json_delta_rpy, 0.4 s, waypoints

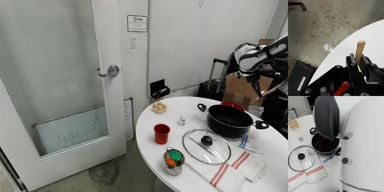R 554 -375 189, -51 -25 -82, -40 91 -3, 9. Camera 328 713 595, 72 -51 -46, -57 -82 2

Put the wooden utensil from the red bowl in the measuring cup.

{"arm": {"position": {"x": -13.2, "y": -11.2, "z": -8.2}, "rotation": {"roll": 0.4, "pitch": 2.6, "yaw": 5.0}, "grip": 0.00}}
